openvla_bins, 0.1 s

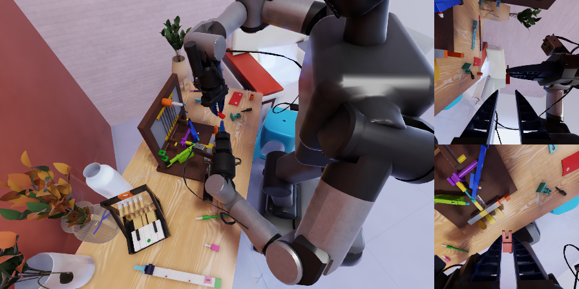R 8 -135 771, 15 55 82, 71 -64 30, 17. L 26 -76 741, 3 -83 56, -15 -55 -82, 33. Camera 796, -1 -56 -83

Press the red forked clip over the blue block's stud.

128 128 128 128 128 128 0 128 128 128 128 128 128 84
